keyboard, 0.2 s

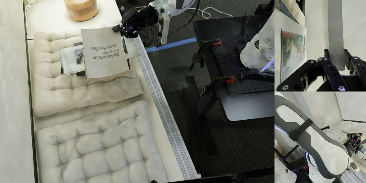R -76 561 556, -85 1 -53, 1 -100 -3, 27. Camera 749, 0 88 48, 100 0 0

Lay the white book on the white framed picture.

> a15 f2 w42 e1 x26
